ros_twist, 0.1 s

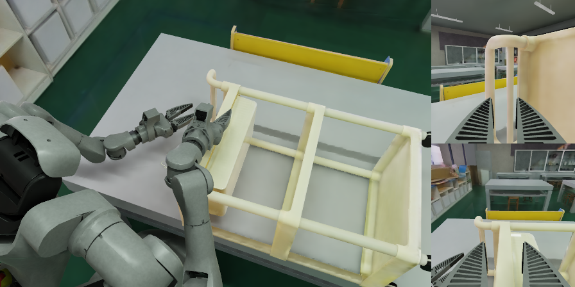R 523 33 400, 85 34 -40, 37 -93 1, 63. L 587 220 196, 96 -29 -3, -29 -96 -1, 41. Camera -20 -412 1243, 43 36 -83, 64 -77 0

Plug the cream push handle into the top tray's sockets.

right_twist: {linear: {x: 0.000, y: 0.000, z: 0.000}, angular: {x: 0.00, y: 0.00, z: 0.00}}
right_gripper: {position: 0.064}
left_twist: {linear: {x: 0.003, y: -0.001, z: 0.004}, angular: {x: 0.00, y: 0.00, z: 0.00}}
left_gripper: {position: 0.042}
